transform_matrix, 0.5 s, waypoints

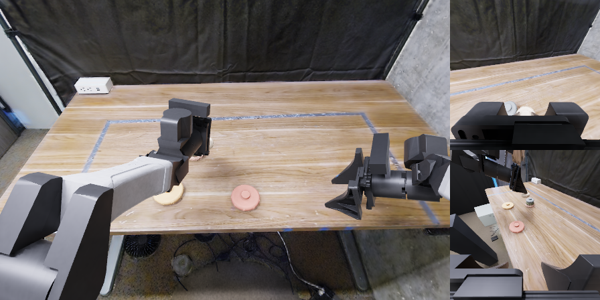R 327 -223 121, 44 76 -48, 87 -50 0, 74. L 511 100 138, 90 -28 -34, -30 -95 0, 22. Camera 15 49 626, 68 -2 -73, -4 -100 -1
right matrix: 0.242 0.865 0.439 0.327 0.411 -0.501 0.762 -0.223 0.879 -0.004 -0.477 0.121; gripper: 0.074
left matrix: 0.321 -0.302 0.898 0.511 -0.105 -0.953 -0.283 0.100 0.941 -0.003 -0.338 0.138; gripper: 0.022

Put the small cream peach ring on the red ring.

left matrix: 0.301 -0.530 0.793 0.372 -0.189 -0.848 -0.495 0.019 0.935 -0.001 -0.355 0.125; gripper: 0.000
